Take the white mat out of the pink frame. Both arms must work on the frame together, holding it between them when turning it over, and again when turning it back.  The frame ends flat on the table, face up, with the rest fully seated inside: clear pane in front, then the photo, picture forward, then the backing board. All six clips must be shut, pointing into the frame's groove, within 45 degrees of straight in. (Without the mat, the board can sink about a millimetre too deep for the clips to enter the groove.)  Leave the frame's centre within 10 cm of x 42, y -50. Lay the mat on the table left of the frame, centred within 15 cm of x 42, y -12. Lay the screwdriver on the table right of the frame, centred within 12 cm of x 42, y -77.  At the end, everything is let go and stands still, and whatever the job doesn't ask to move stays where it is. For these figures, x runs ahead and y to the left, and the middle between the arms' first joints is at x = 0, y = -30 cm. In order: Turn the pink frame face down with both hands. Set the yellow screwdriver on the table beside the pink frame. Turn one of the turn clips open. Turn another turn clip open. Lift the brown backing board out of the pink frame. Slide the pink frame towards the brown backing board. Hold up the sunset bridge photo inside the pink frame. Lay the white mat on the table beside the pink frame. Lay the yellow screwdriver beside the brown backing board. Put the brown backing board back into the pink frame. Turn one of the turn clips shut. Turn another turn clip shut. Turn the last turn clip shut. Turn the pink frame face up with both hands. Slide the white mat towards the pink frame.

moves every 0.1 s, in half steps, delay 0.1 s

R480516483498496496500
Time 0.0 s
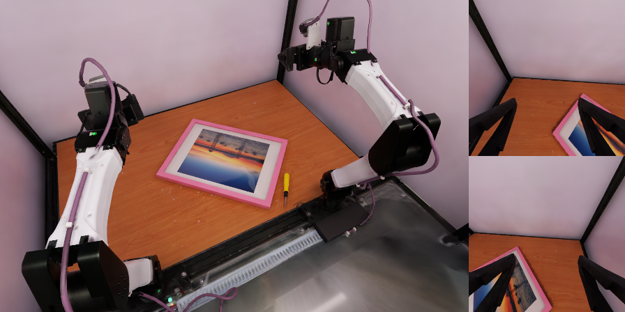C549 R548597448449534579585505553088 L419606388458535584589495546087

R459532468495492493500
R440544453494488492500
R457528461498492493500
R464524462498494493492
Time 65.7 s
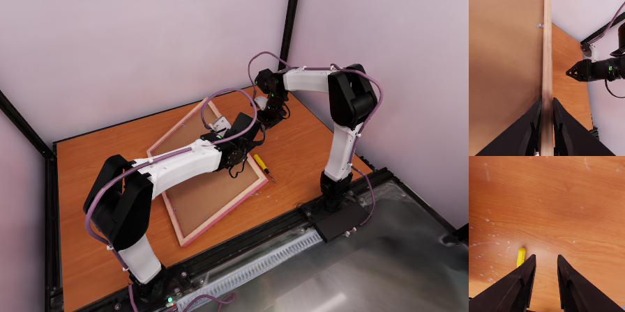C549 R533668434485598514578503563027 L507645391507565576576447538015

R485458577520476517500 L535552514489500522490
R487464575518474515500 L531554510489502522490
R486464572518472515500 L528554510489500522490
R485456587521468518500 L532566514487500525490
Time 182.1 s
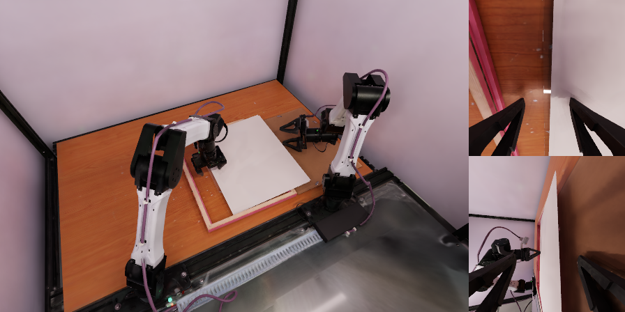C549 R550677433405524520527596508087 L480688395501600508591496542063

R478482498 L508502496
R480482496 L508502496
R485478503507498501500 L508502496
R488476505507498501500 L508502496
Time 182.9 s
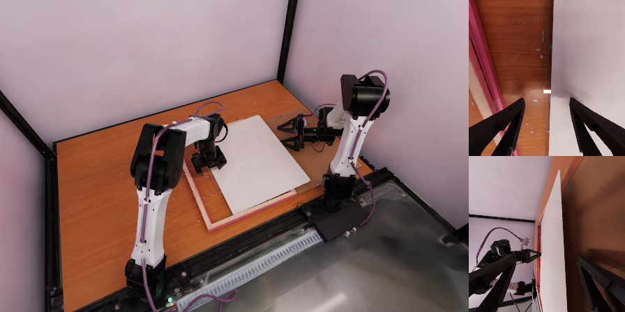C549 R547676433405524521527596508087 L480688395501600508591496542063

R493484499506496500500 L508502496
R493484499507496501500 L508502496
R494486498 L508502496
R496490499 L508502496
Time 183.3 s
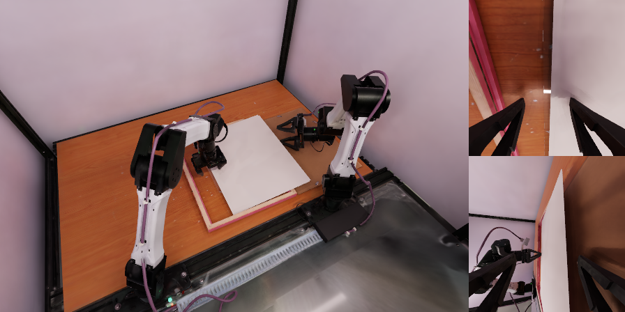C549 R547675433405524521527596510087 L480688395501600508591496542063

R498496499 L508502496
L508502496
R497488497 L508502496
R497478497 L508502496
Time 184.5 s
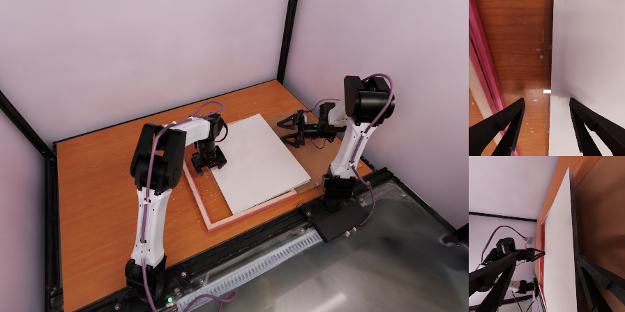C549 R546670431405524521527596511087 L480688395501600508591496542063

R501494508 L508504496
R499494507 L507504495
R499498504 L507504495
L508504496
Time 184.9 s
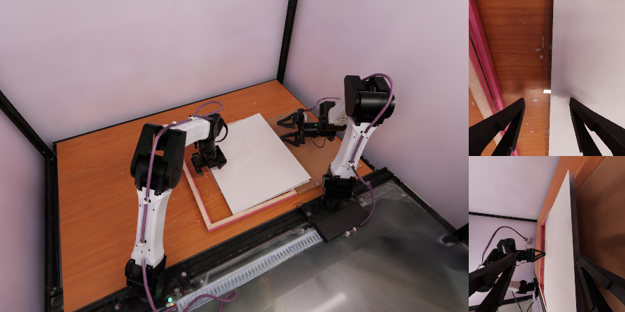C549 R546670432405524521527596511087 L480688395501600508591496542063

L507504495
R497500500 L507504495
R494500498 L507504495
R490502497 L507504495
R490504494 L507504495
R489506491 L507504495
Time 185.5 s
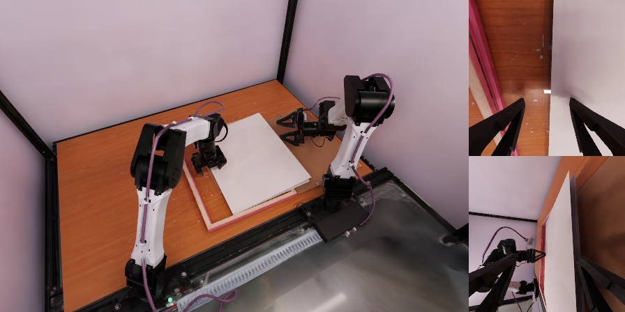C549 R546669433405523521526596512087 L480688396500600508591496542063

R493508486 L507504495
R493510486 L508504494
R497510487 L508504494
R500512487 L508504494
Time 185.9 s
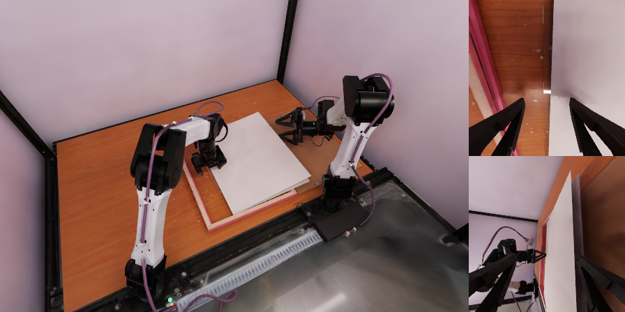C549 R545668433405523521526596513087 L480688396500600508591496542063

R500512487 L508504494
R500510487 L508504494
R501508493 L508504494
R501504498 L507504495
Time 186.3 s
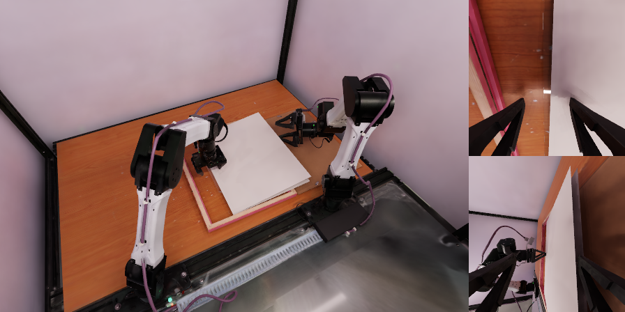C549 R545670432405523520526596512087 L480688396500600508591496542063

L507504495
L507504495
R494498498 L507504495
R488496495 L507504495
R482494493 L507504495
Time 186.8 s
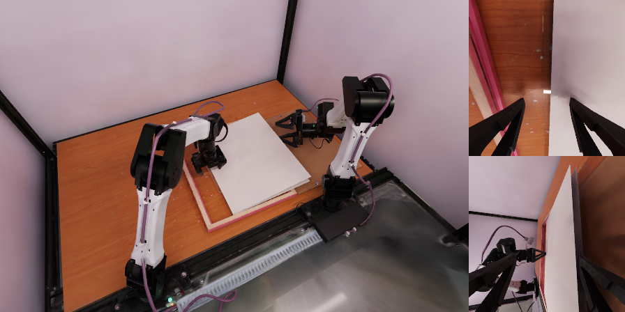C549 R544670431405523520526596511087 L480688396500600508591496542063

R481488495 L507504495
R481484497 L507504495
R482482500502502501500 L507504495
R487490503500502503483 L507504495
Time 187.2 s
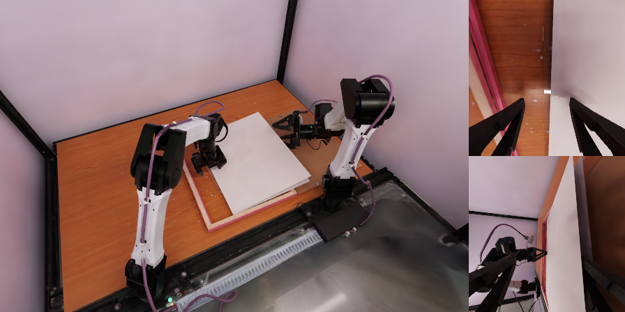C549 R541669429405523519526596510087 L480688396500600508591496542063

R492498506500504506483 L507504495
R496504507500504506471 L507506495
R498510506500502506482 L507506495
R501514508499500507471 L507506495
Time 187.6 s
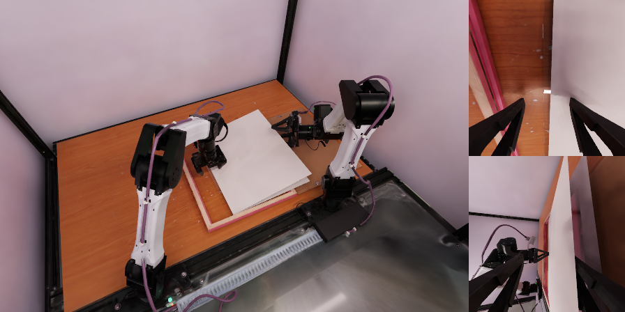C549 R540669429405522520524597508059 L480688396500600508591496542063

R502514507501500508481 L507506495
R505514507501498508470 L507506495
R506510505502498510481 L507506495
R506508505502498510471 L507506495
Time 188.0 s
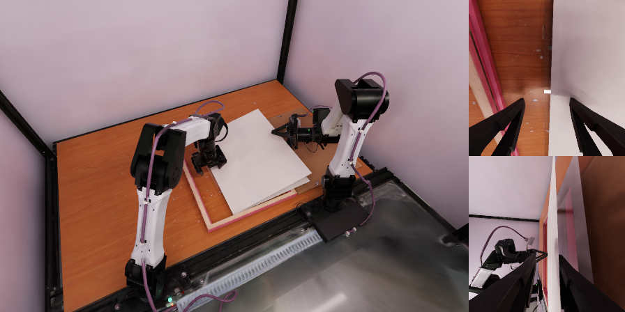C549 R540673429404520520522597506024 L480687396500600508591497542063

R506510505504498508482 L507506495
R507510504502498507492 L507506495
R506508502 L507508495
R506504502 L505508494
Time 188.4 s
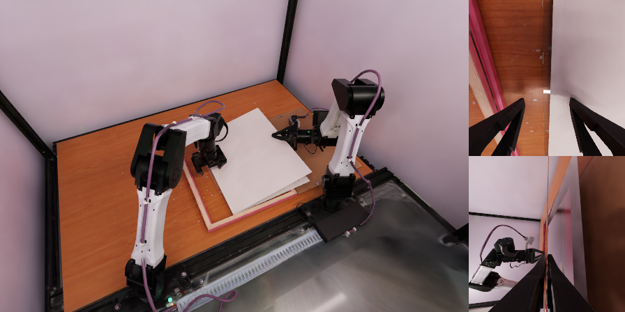C549 R540674430403517520519598509001 L481687396500600508591496542063

R504502501 L505506494
R504502501 L505506494
R504502501 L505506494
R504502501 L505508494
R504502501 L505506494
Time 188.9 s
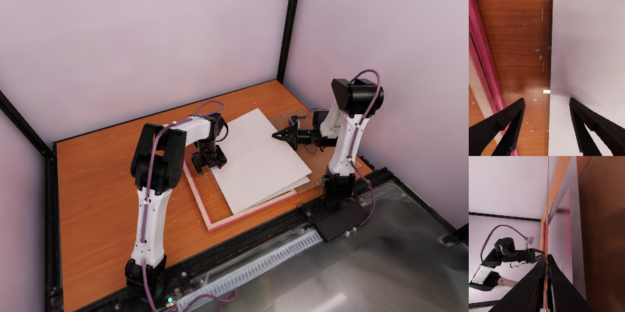C549 R540675430403517520519598509001 L481687396500600508591496542063

R504500501 L504506495
L502506494
L502506494
L502506494
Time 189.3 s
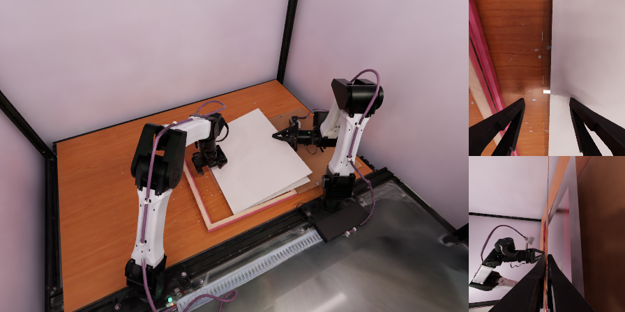C549 R541675430403516520518598508001 L481687396501600508591496541063

L500494494
L495478496
L494464495496502499491
L493448496498502499491
R508472506502500494500 L493446496498500499482
R517444511509500484500 L492448501500500497487
R524422515515500479500 L492448504500502497492
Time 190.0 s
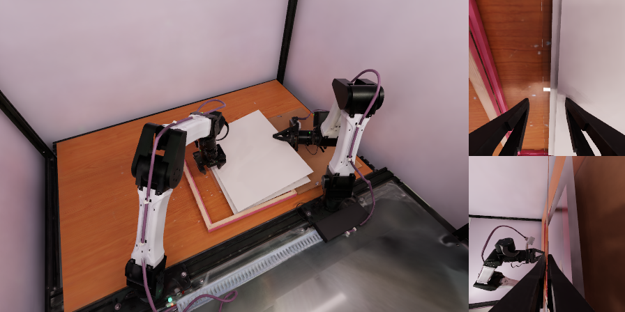C549 R541674430403517519518598505001 L482685395502600505591496541047

R531414513518500473500 L492456504500502497493
R534432503509500468500 L489464501498502496493
R535454493503500466500 L491468505
R535456490504500461500 L488470508
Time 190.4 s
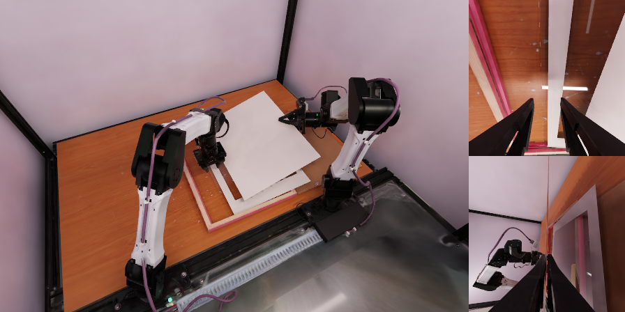C549 R546657435405522522526595516001 L483683394503600503591496541037

R536450488508500457500 L489470509
R533448491510498457500 L488470511
R535440493514498452500 L488470511
R535440493514498452500 L491472511
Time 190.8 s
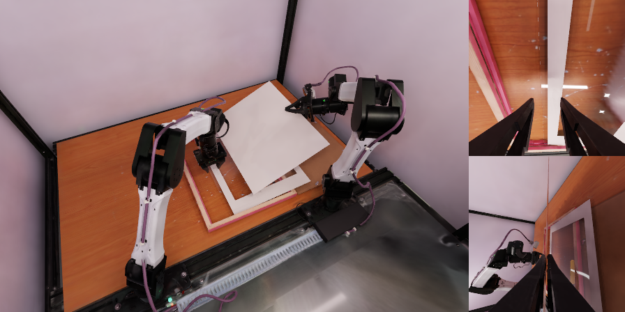C549 R551646437409535524540590519002 L483683394504600502591496540037

R531448492513498453500 L489476509
R532444493516498450500 L498484509501498498500
R532442493517498446500 L505494509498498496500
R526456493516498453500 L510498506
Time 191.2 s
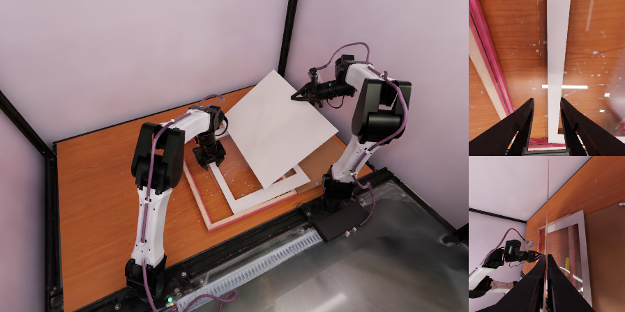C549 R555634439417548527554580524001 L482681395504600503592495540037

R525456492517498452500 L516518503
R522464490516496450500 L517534499
R516470493516496453500 L517538499
R515470494517496454500 L516532500
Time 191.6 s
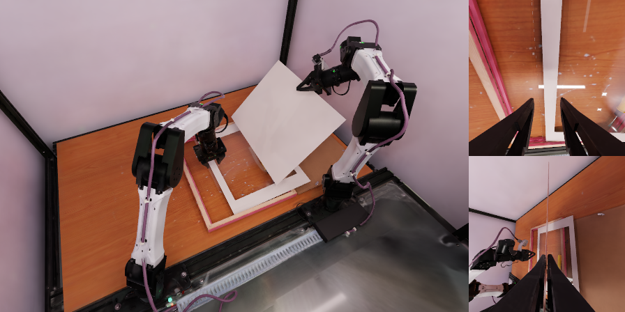C549 R558625439427560531568568528001 L483680396506600503592494540037

R514480493516496456500 L512522502
R515478494518496457500 L512516502
R514476499519496461500 L512514502
R514480499518498463500 L512514502
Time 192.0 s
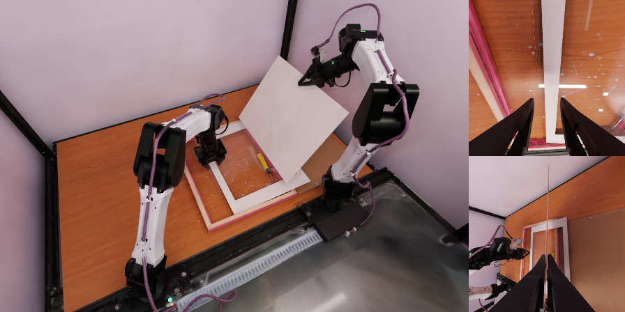C549 R559621439436569533576556532002 L483682396505600501592494540037

R513482497517498464500 L510514501
R511480499520496464500 L510512501
R511478499520496464500 L507506501
R513476500520498464500 L504502501
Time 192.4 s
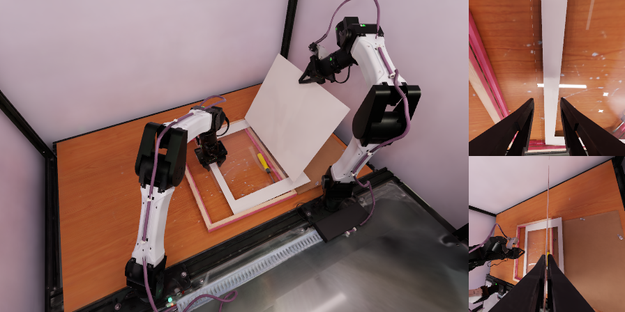C549 R559618439443574535582547534002 L484683396505600500591495541037

R513482500517498470500
R514488502515498476500
R514492502513498482500
R513492503513498485500
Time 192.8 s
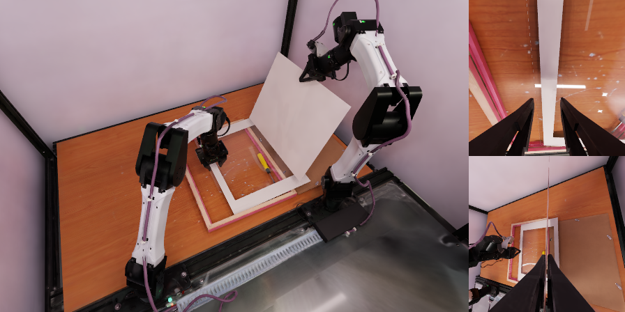C549 R559617438449577537585540535002 L485684396506600501591494541037

R510490503514498486500
R509488505514496486500
R507490504513496487500
R503492505511498491500
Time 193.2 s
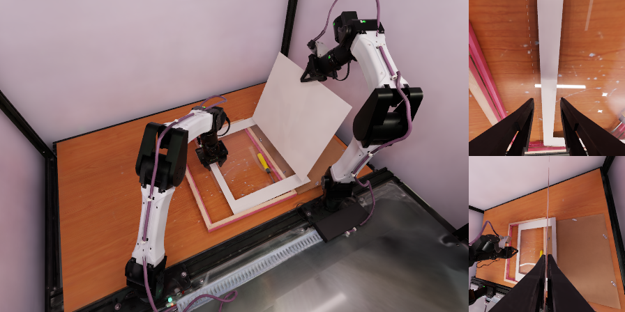C549 R560616438451578539586536536002 L485684396506600501591494541037

R502496507507498495500
R501496508
R501498508
R499498507
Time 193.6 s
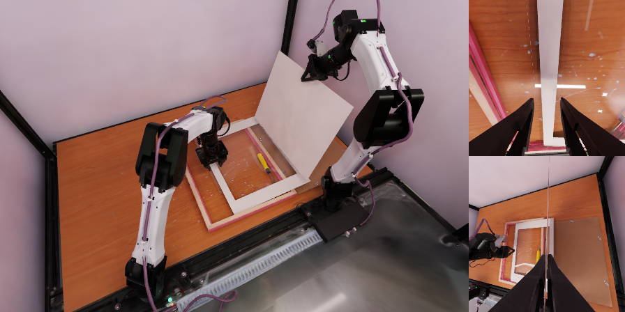C549 R561616438454579540587532538002 L485684396506600501591494541037

R499500504
hold
hold
hold
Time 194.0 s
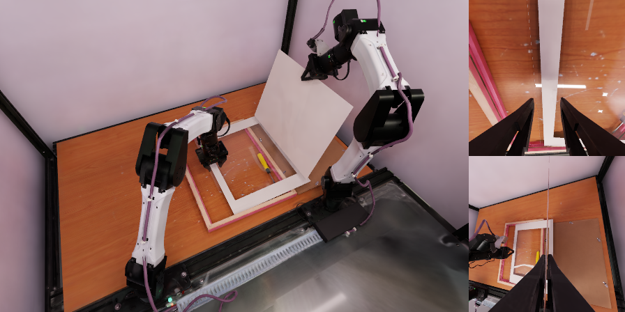C549 R561615439454578541587531539002 L485684396506600501591495541037

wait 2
L502508501
L505516504
L505520504
L506520505
L505526504
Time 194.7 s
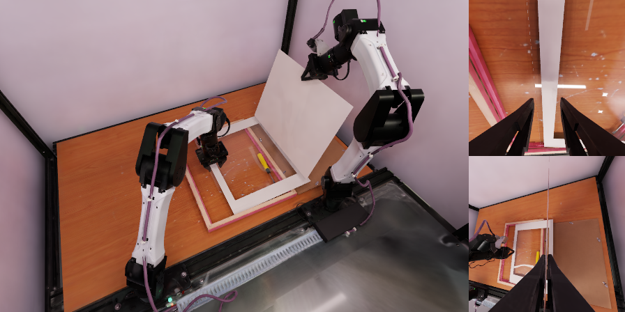C549 R561615439454578541587531539001 L485684396506600501591494541037

L506530502
L506534502
L506534502
L506528502
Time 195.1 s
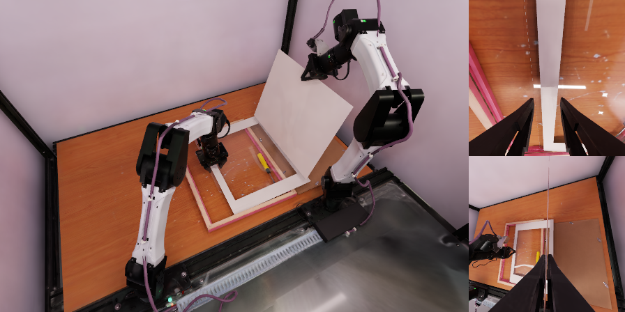C549 R560615439453578541587531539002 L485687396506600501591494541037

L504520501
L504516501
L506514500
L506512500
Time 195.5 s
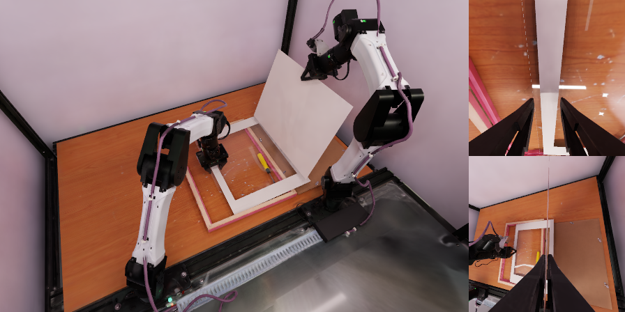C549 R560615439453578541587532539002 L485688397506600501591494541037

L506514500
L504512498
L504510498
L503506500
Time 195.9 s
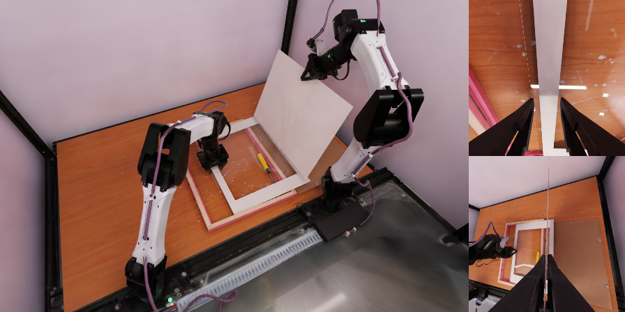C549 R560615439453578541587532539002 L485689397506600501591494541036

L503506500
L503506500
L503506500
L503506500
L503506500
L501506498500502500495
L501506498500502500495
L501506498498502499495
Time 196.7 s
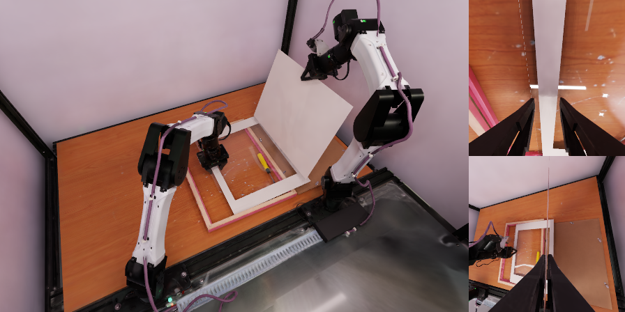C549 R560615439453578541587532539002 L485689397506600502591494541033

L497506497497500500495
L497506497497500500495
L495506496497500500495
L494506495496500502495
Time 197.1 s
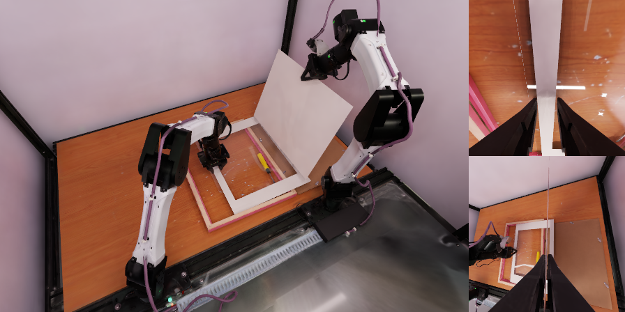C549 R560615439453578541587532539002 L486689397507600502591493541027

L494506495496500502495
L494506495496500502495
L494506495496500502495
L494506495496500502495
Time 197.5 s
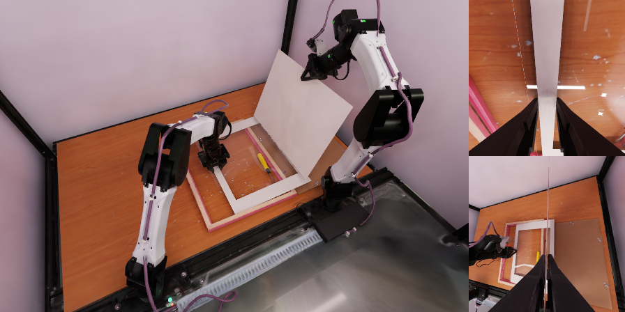C549 R560615439453578541587532539002 L486689397507600503591493541025

L494506495497500503508
L494506495
L494506495
L494506495
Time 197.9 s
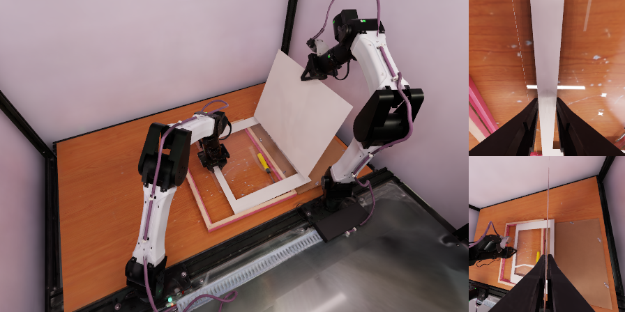C549 R560615439453578541587532539002 L486689397507600503591493541025

L494506495
L494506495
L494506495
L494506495
L484506491
L473506485
L458506478
L444506471495500503500
L436508467493502505500
L424508463489500507500
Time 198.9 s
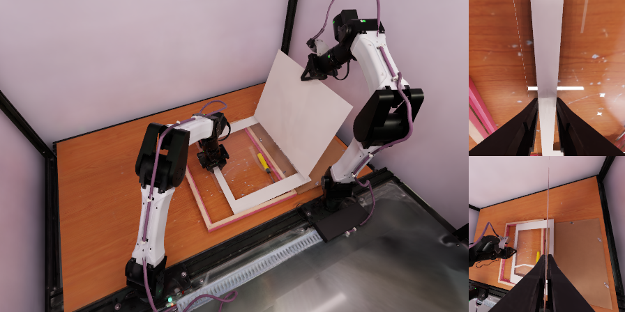C549 R560616439453578541587532539002 L486689397508599505591490540025

L430506465491500508500
L432506466489500509500
L436504467492500509500
L436502467491500511500
